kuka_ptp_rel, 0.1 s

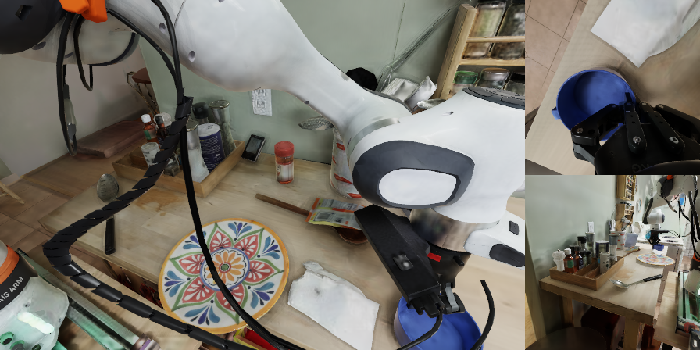R joints -45 48 -21 -85 18 129 -17, 332 -627 25, -5 0 -100, 82 57 -4, 6. Camera 22 -546 469, 69 43 -58, 48 -87 -8

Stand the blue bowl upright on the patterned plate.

PTP_REL {A1 0.00, A2 -0.01, A3 0.02, A4 -0.06, A5 0.01, A6 0.03, A7 -0.02}
GRIP(0.3)
